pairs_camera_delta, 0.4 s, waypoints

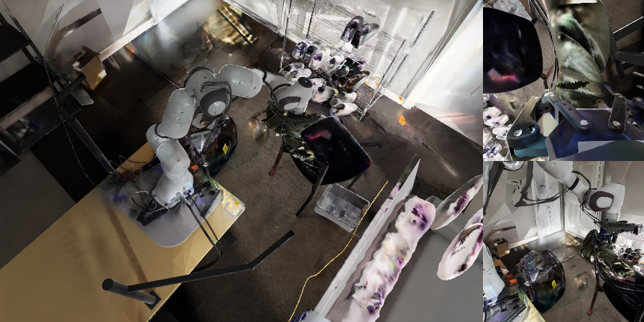R 251 -169 1659, -8 52 85, -92 29 -26, 76. Camera 1504, 1 -48 -88

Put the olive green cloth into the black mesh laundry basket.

position x=+1 y=-7 z=-76 rotation rx=+2.1 ry=+1.5 rz=-1.3 grip=-38
